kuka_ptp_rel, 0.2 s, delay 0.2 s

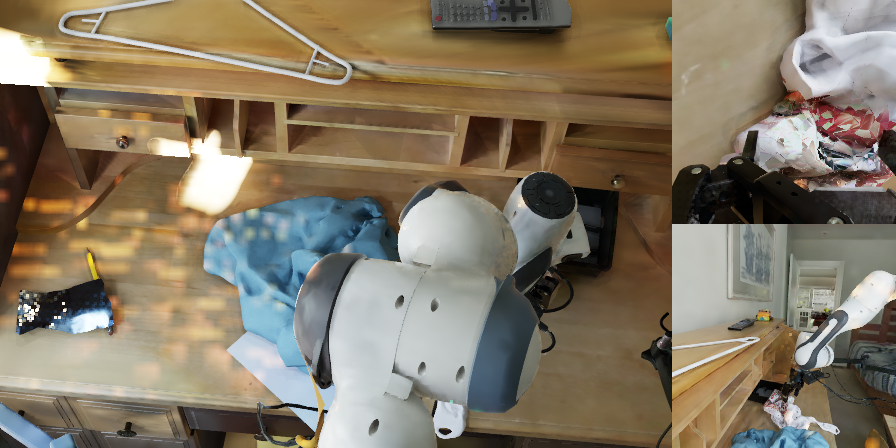R joints 10 23 -17 -125 27 156 -9, 591 -84 73, 17 4 -98, 33 94 10, 83. Camera -188 -26 1352, 54 14 -83, 26 -97 0

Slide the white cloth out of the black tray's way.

PTP_REL {A1 -0.16, A2 0.56, A3 0.23, A4 0.34, A5 0.14, A6 0.07, A7 -0.05}
GRIP(78.3)
